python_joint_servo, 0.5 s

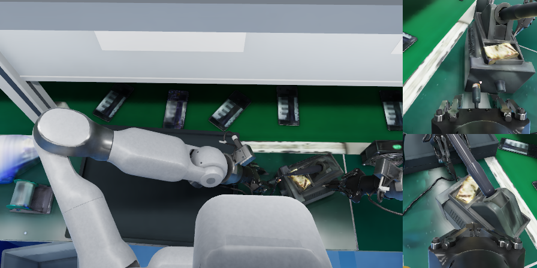R joints -152 19 120 118 40 -21 -70, 306 -313 99, 21 56 -80, 94 -33 2, 0. L joints 133 65 -91 -121 -118 17 -17, 337 -160 52, 13 -65 -75, -91 -37 16, 45. Camera -10 25 1110, 43 3 -90, 3 -100 -2
right.servo_j([-2.644, 0.329, 2.089, 2.061, 0.693, -0.360, -1.223])
right.gripper.move(0.000)
left.servo_j([2.315, 1.138, -1.596, -2.110, -2.066, 0.304, -0.294])
left.gripper.move(0.045)

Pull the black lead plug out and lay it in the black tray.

right.servo_j([-2.657, 0.329, 2.077, 2.058, 0.672, -0.361, -1.215])
left.servo_j([2.336, 1.162, -1.592, -2.095, -2.063, 0.290, -0.303])
